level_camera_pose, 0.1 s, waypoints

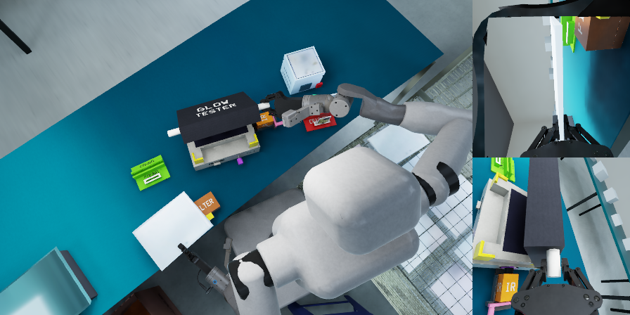R 104 996 469, -87 45 19, -22 -71 67, 23. L -188 1175 9, -78 2 63, 1 100 -2, 5. Camera 1263, 1 96 27, 100 -1 0
R526749367413545519478429567023 L453794252422502563501600498005

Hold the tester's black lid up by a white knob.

R526749367413545520479429567023 L456790259423500564499600500000
